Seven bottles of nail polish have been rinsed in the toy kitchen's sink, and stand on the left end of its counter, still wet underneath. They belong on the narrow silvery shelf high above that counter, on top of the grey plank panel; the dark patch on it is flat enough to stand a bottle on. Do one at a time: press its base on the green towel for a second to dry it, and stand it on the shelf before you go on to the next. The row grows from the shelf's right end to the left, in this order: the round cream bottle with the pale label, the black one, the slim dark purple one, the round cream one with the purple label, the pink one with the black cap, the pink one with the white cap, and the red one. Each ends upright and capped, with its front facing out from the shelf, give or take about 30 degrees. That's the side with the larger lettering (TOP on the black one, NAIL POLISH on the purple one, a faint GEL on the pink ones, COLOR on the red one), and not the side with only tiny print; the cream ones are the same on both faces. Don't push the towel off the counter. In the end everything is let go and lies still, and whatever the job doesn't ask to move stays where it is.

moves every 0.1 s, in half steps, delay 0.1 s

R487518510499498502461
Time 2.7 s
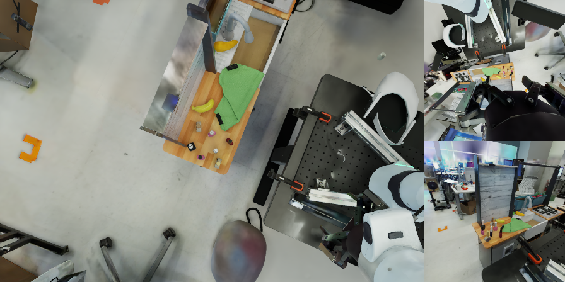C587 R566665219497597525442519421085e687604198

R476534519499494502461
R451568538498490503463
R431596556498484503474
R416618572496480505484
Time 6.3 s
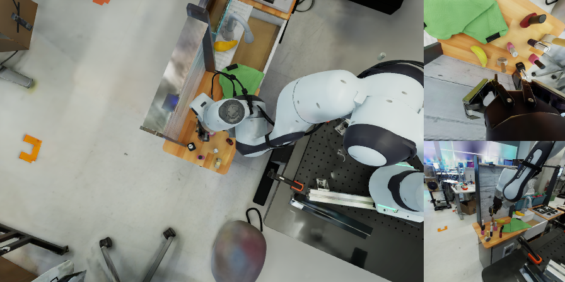C587 R486787279470595500500500400046e584648269

hold
hold
hold
hold
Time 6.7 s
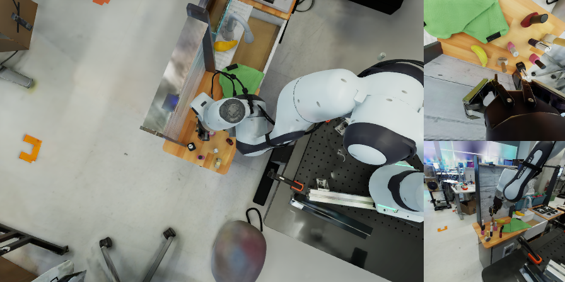C587 R486787279469595500500500400046e584649270

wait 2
R494514501
R492530501
R490544500
R491556498
R491558498
R490558500
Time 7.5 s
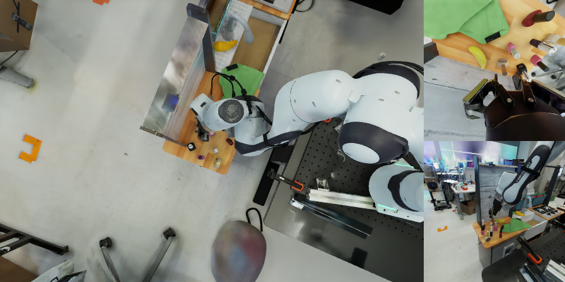C587 R485794278469595499500499400046e583653270

R493550502
R496540505
R498524506
R498512506
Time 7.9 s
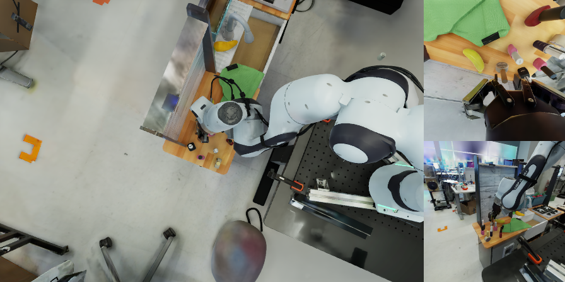C587 R485800277469595498500498400046e582659270

R497504508
R498500506
R500500507
R501502506
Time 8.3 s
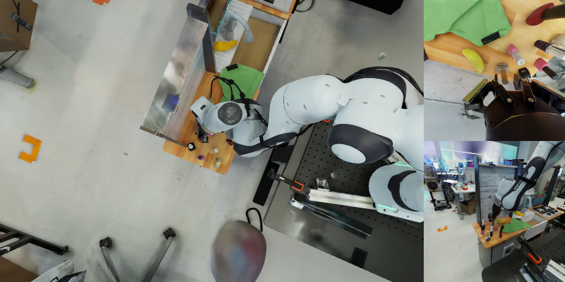C587 R485800278469595499500499400046e582660269

R502502504
hold
hold
hold
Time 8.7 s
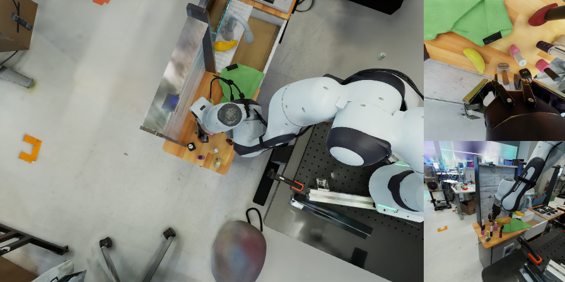C587 R485801278469595500501500400046e581660269

hold
hold
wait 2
R500498500498502499460
R500498500498500499460
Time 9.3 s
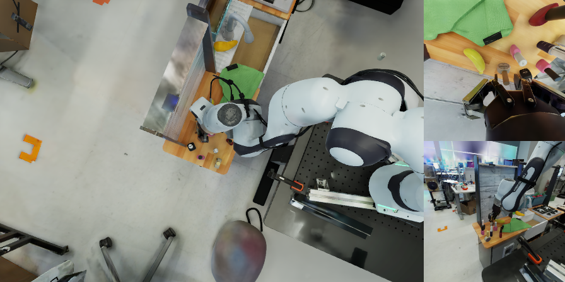C587 R485801278469595500501500400044e581660269

R500498500498500499460
R501498498498500499467
R501498498498500499477
R501498498498500499484
